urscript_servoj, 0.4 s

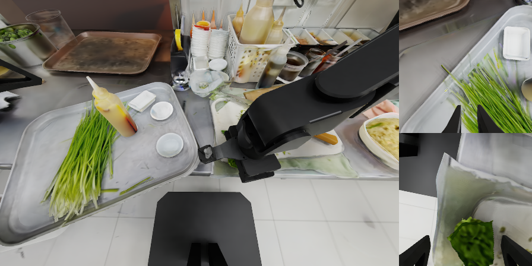R joints -97 25 115 -140 -81 -13 68, 318 -70 31, -1 5 -100, 98 22 0, 67. L joints 114 -98 -106 119 91 -4 -57, 456 395 162, 60 -27 -75, -43 -90 -1, 15. Torso joints 120. Base. Camera 218 27 340, 50 0 -86, 0 -100 0
servoj([-1.6851, 0.4303, 2.0084, -2.4399, -1.4124, -0.2215, 1.1859]) # right
rq_move(83) # right
servoj([1.9929, -1.7179, -1.8541, 2.0761, 1.5817, -0.0742, -0.9973]) # left
rq_move(217) # left
set_torso([0.120])
set_base([0.000, 0.000, 0.0000])

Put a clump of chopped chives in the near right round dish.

servoj([-1.6653, 0.4314, 2.0145, -2.4315, -1.3800, -0.2230, 1.1868]) # right
rq_move(80) # right
rq_move(213) # left
set_base([0.000, 0.000, 0.0005])
